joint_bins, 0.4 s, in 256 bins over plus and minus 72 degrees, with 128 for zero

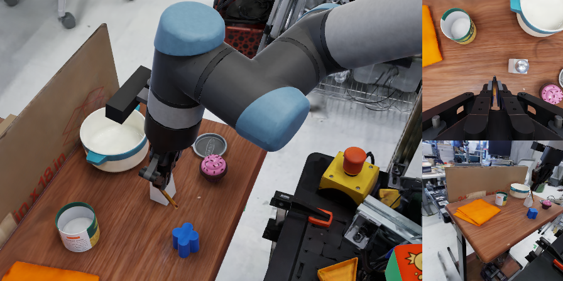R joints -196 -71 111 -140 -85 -15, 598 -8 130, 18 5 -98, -1 -100 -5, 5. Camera 330 418 764, 27 -61 -74, -92 -40 0

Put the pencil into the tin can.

137 136 130 86 131 132 1
